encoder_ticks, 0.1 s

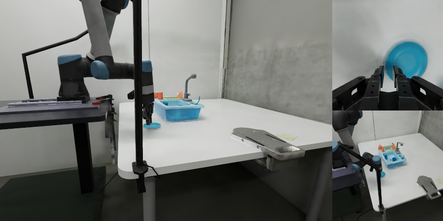R joints -234 -57 131 -160 -80 -204, 391 -238 51, 10 16 -98, 49 85 19, 17. Camera 254 -1027 290, 27 94 -23, 96 -28 1
-616,1404,3536,232,1140,-278,17

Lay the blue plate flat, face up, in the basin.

-613,1435,3537,201,1140,-275,17
